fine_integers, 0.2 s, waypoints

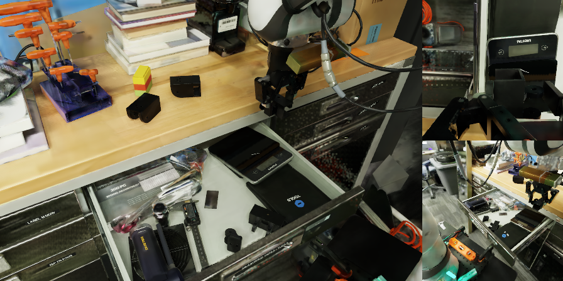R 443 -201 389, -4 0 -100, 19 98 -1, 57. Camera 72 370 842, 56 -52 -64, -69 -73 0
44312,-20075,38876,-2903,-30913,103,5683

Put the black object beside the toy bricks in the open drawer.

40693,-18053,37142,-2936,-31298,34,1679
